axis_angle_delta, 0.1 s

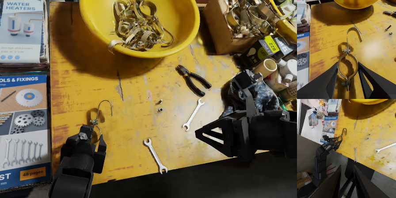R 467 -72 236, 26 55 -79, 25 -83 -50, 30. L 533 154 28, 73 -27 -63, -36 -93 -1, 50. Camera 423 126 604, 32 -25 -92, -20 -96 19

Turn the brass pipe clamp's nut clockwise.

right position: 0.0 0.0 0.0; rotation: 0.75 0.65 0.13 0.2; gripper: 3.0
left position: 0.2 -0.2 -1.0; rotation: -0.72 0.67 0.17 0.5; gripper: 0.8
